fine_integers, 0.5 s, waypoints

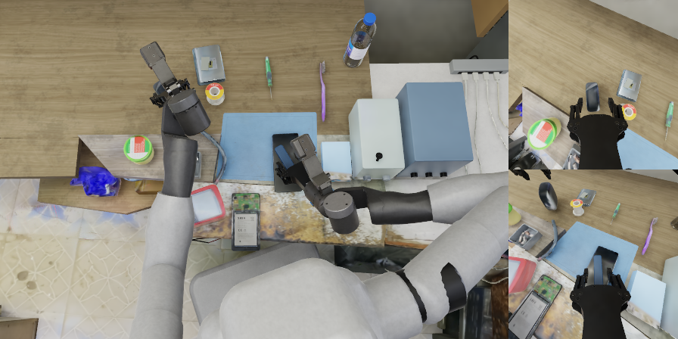R 361 -173 57, 73 11 -67, 14 -99 0, 46. L 631 51 111, 64 12 -76, 18 -98 0, 63. Camera 94 22 1142, 25 -9 -96, -35 -93 0
36080,-17320,5750,-28157,-2062,-12427,4635,63100,5111,11105,-28796,-2578,-10590,6289

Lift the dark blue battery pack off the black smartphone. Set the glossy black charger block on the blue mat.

36549,-17447,3642,-28076,-2320,-12396,4586,64712,6202,6695,-28351,-3842,-10416,6236
